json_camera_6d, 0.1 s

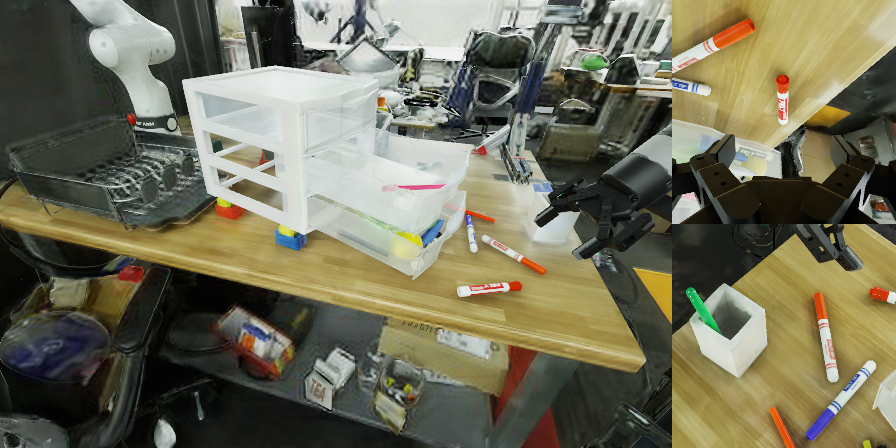R 370 22 543, -69 65 32, 14 55 -83, 85. Camera 433, 1 -83 -55
{"arm": {"position": [0.370, 0.022, 0.543], "rotation": [0.712, 0.525, 0.467, 0.138, 0.547, -0.826], "gripper": 0.085}}

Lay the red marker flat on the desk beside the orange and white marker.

{"arm": {"position": [0.372, 0.018, 0.543], "rotation": [0.715, 0.520, 0.468, 0.138, 0.551, -0.823], "gripper": 0.085}}
